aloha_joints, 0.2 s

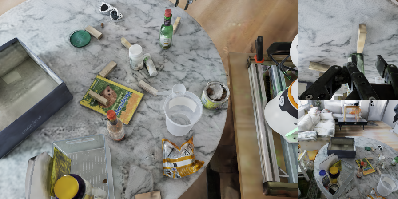R joints 73 -48 -127 -105 -6 115 -125, 355 -422 88, 23 55 -80, -93 36 -2, 34. Camera 428 365 816, 3 -45 -89, -100 -7 0
[1.274, -0.836, -2.224, -1.830, -0.101, 2.006, -2.178, 0.40]

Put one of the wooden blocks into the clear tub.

[1.321, -0.855, -2.250, -1.740, -0.130, 1.936, -2.161, 0.41]
